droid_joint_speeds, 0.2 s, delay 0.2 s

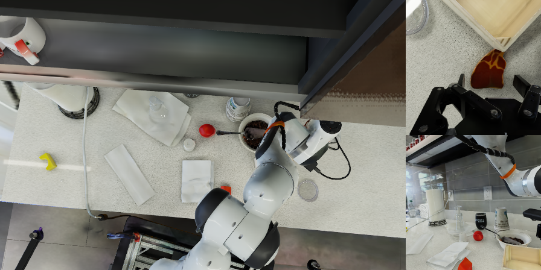R joints -13 30 -13 -108 10 135 -5, 571 -266 24, -2 1 -100, 45 89 0, 88. Camera 232 20 1462, 19 5 -98, 27 -96 0

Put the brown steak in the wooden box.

[0.00, 0.03, 0.01, -0.01, 0.01, 0.04, 0.00, 0.00]
